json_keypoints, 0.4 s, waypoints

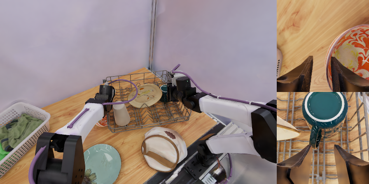R 321 -386 129, 81 -36 -46, -40 -91 1, 32. L 489 11 98, 78 2 -63, -47 -64 -60, 26. Camera -47 89 684, 60 -41 -68, -57 -82 0
{"right": {"points": [224.0, -342.7, 184.5, 331.4, -362.7, 128.5, 310.6, -409.9, 129.1]}, "left": {"points": [396.0, 8.1, 174.1, 478.1, -4.1, 84.4, 499.9, 25.5, 112.3]}}

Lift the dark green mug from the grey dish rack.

{"right": {"points": [224.2, -341.9, 184.1, 331.8, -362.3, 128.6, 310.7, -409.5, 129.3]}, "left": {"points": [394.3, 9.7, 166.2, 474.2, -3.7, 74.5, 497.3, 26.3, 102.3]}}
